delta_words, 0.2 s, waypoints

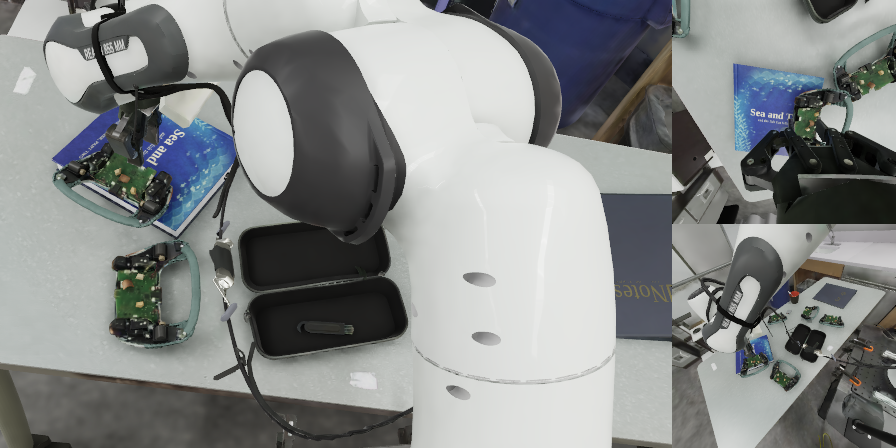R -146 766 614, -1 100 -3, -33 -3 -94, 39. Camera 888, 15 82 55, 98 -18 0

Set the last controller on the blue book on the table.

R left 11 up 1 near 2 cw 3 open 41
